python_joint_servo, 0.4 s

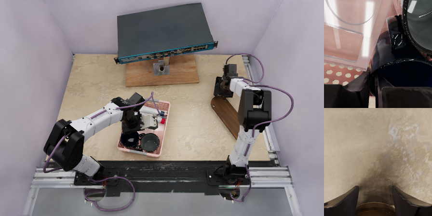R joints -3 117 78 -22 4 6, 453 -335 18, 47 -10 -88, -18 -98 1, 49. L joints -37 86 57 -54 6 46, 203 159 72, 1 -16 -99, -99 -10 1, 7. Camera -160 17 970, 48 -1 -88, 0 -100 1
right.servo_j([-0.057, 2.035, 1.361, -0.383, 0.075, 0.108])
right.gripper.move(0.049)
left.servo_j([-0.641, 1.497, 1.000, -0.951, 0.109, 0.810])
left.gripper.move(0.007)

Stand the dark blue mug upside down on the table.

right.servo_j([0.017, 1.926, 1.248, -0.450, 0.009, -0.007])
right.gripper.move(0.048)
left.servo_j([-0.645, 1.455, 1.242, -1.227, 0.117, 0.805])
left.gripper.move(0.000)
